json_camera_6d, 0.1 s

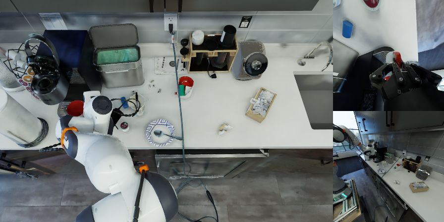R -376 32 1027, -46 15 88, -50 77 -39, 18. Camera 1061, 0 -45 -89
{"arm": {"position": [-0.376, 0.032, 1.027], "rotation": [0.738, 0.615, 0.279, -0.498, 0.774, -0.391], "gripper": 0.018}}

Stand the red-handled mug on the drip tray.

{"arm": {"position": [-0.399, 0.019, 1.034], "rotation": [0.736, 0.617, 0.280, -0.498, 0.773, -0.392], "gripper": 0.000}}
